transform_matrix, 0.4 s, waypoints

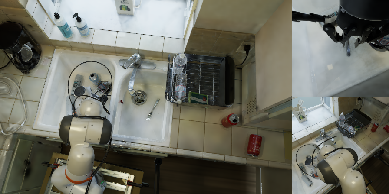R 473 130 -207, -2 -5 -100, 96 -29 0, 44. Camera 175 -305 1289, 29 6 -96, 21 -98 0
matrix: 0.293 0.956 -0.017 0.473 0.955 -0.293 -0.048 0.130 -0.051 -0.002 -0.999 -0.207; gripper: 0.044

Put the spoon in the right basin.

matrix: 0.296 0.955 -0.016 0.474 0.954 -0.296 -0.041 0.133 -0.044 -0.004 -0.999 -0.231
